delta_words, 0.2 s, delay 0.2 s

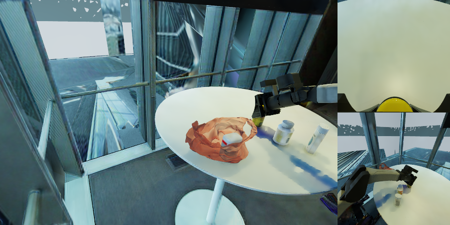R 438 392 677, -26 60 75, 94 0 33, 48. Camera 440, 1 49 87, 100 -2 0

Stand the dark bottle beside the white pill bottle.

R left 1 up 8 tipaway 0 close 15
